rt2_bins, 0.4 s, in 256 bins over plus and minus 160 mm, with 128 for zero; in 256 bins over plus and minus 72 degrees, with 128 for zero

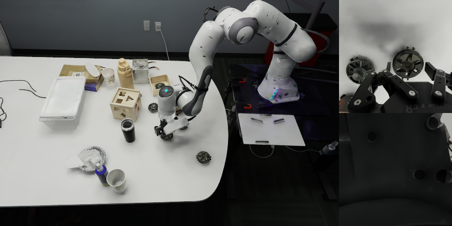R 579 220 36, 0 0 -100, 84 54 0, 76. Camera 533 977 1140, 3 -64 -77, -100 -4 0

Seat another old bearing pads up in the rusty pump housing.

0 128 128 128 128 128 128 33
